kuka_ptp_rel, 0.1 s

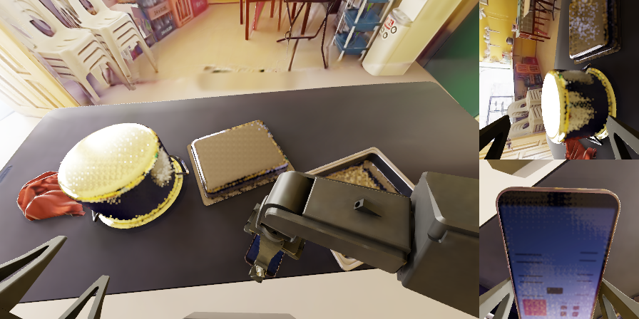R joints -64 18 95 -76 17 74 5, 415 -97 75, -1 -3 -100, 48 88 -3, 79. L joints 52 -62 -104 134 -21 23 -66, 336 194 284, 91 -16 -39, -41 -16 -90, 94. Camera 322 -28 564, 55 3 -84, 0 -100 -3

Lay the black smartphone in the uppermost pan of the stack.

R: PTP_REL {A1 -0.30, A2 0.10, A3 -0.71, A4 -0.43, A5 -0.53, A6 0.72, A7 0.54}
R: GRIP(60.1)
L: GRIP(94.9)
